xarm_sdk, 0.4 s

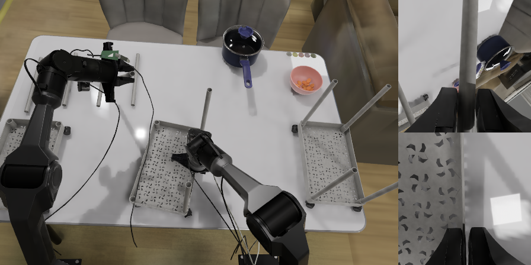R 341 -45 59, 12 -1 -99, -14 -99 0, 2. L 531 173 257, 50 -57 -66, 83 8 55, 13. Camera -3 -2 919, 48 -4 -88, 5 -100 8
right.set_servo_cartesian([340.6, -44.6, 59.2, -179.9, -6.7, -8.3])
right.set_gripper_position(23)
left.set_servo_cartesian([531.2, 173.5, 256.5, 139.7, 30.8, 72.4])
left.set_gripper_position(119)

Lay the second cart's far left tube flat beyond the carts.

right.set_servo_cartesian([336.9, -48.6, 54.2, -181.2, -5.6, -8.3])
right.set_gripper_position(0)
left.set_servo_cartesian([556.8, 228.4, 206.3, 139.5, 10.3, 62.8])
left.set_gripper_position(0)
